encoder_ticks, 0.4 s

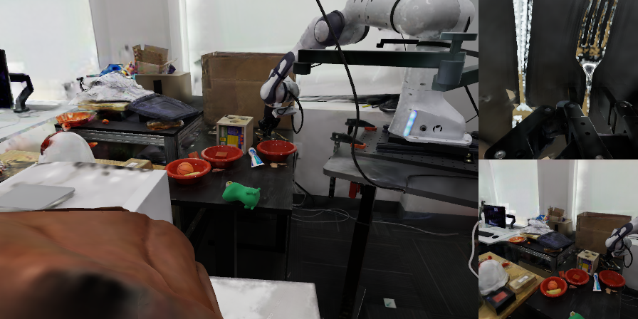R joints -27 82 -3 -63 8 157 -11, 654 -361 16, 16 -8 -98, 42 91 0, 27. Camera 5 1104 558, 45 -80 -39, -87 -49 0
1740,2977,2018,1328,2136,3835,1926,27

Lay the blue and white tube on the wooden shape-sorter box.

1740,2939,2019,1277,2137,3846,1923,26
